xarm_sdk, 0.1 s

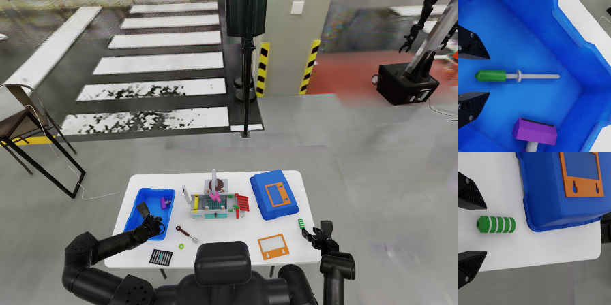R 355 -473 67, 71 7 -71, 3 -100 -6, 52. L 452 407 53, 43 28 -86, 55 -83 1, 41. Camera -77 -35 1304, 64 -1 -77, -5 -100 -2
right.set_servo_cartesian([355.4, -473.3, 67.4, -175.3, -44.9, -1.4])
right.set_gripper_position(427)
left.set_servo_cartesian([451.5, 406.9, 52.7, 179.6, -31.1, 33.8])
left.set_gripper_position(338)

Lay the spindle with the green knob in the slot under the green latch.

right.set_servo_cartesian([355.7, -473.1, 67.7, -175.3, -44.9, -1.3])
right.set_gripper_position(420)
left.set_servo_cartesian([455.7, 408.8, 37.6, 179.7, -31.0, 33.9])
left.set_gripper_position(342)
